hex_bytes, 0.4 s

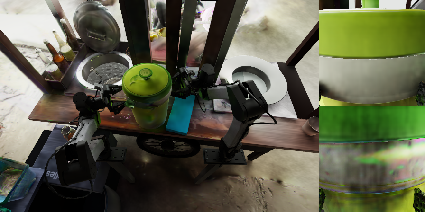R 39 626 521, -98 1 -20, -20 10 97, 91. L -180 605 465, 94 -4 34, 34 0 -94, 94. Camera 855, -2 83 55, 100 3 0

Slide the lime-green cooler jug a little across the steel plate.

8047F88018008008000A58158257FD800800800000
